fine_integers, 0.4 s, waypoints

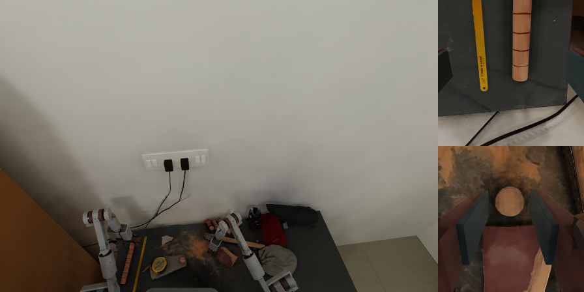R 415 -63 37, 8 13 -99, 87 -50 0, 32. L 399 351 113, 0 0 -100, -1 100 0, 78. Camera -46 -63 1275, 70 -2 -72, 0 -100 2
41503,-6287,3749,-26528,-15292,-2042,3197,39948,35065,11270,-108,31396,-27,7773

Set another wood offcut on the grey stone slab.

41494,-6246,2180,-26575,-15333,-2077,3240,39897,34803,11185,-36,31406,-59,7804
